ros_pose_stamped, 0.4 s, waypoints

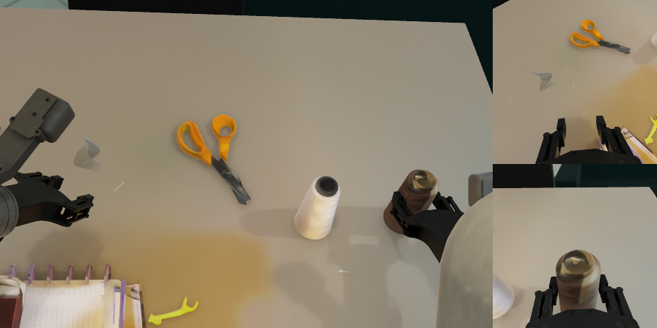R 483 -183 77, 94 12 -32, 12 -99 -3, 51. L 447 302 153, 59 -42 -69, -57 -82 0, 41. Camera -1 194 854, 57 -13 -81, -8 -99 11
right_pose: {position: {x: 0.4826, y: -0.1828, z: 0.0769}, orientation: {x: -0.812, y: -0.042, z: -0.580, w: 0.047}}
right_gripper: {position: 0.0506}
left_pose: {position: {x: 0.4469, y: 0.3019, z: 0.1531}, orientation: {x: 0.878, y: -0.276, z: 0.372, w: 0.120}}
left_gripper: {position: 0.0410}

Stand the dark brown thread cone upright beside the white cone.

right_pose: {position: {x: 0.4820, y: -0.1829, z: 0.0682}, orientation: {x: -0.810, y: -0.055, z: -0.583, w: 0.045}}
right_gripper: {position: 0.0386}
left_pose: {position: {x: 0.4473, y: 0.3024, z: 0.1534}, orientation: {x: 0.880, y: -0.273, z: 0.371, w: 0.117}}
left_gripper: {position: 0.0417}
